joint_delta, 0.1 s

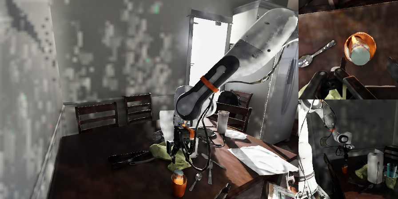R joints -9 1 7 -144 13 140 24, 440 13 170, -8 15 -99, 57 82 7, 69. Camera 200 573 604, 59 -77 -23, -79 -61 1

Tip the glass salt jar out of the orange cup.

R499509504506499501509501
